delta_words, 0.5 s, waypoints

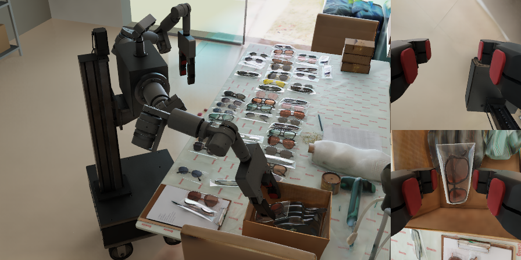R 305 1219 1251, 43 90 10, -33 26 -91, 85. L -53 1280 2463, 0 100 0, 36 0 -93, 106. Base. Head -40 40. Camera 1324, 0 56 83, 100 0 0

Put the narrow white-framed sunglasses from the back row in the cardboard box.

R left 5 up 82 away 12 tipaway 0 open 21 L right 0 tipaway 0 B500500500 E502500
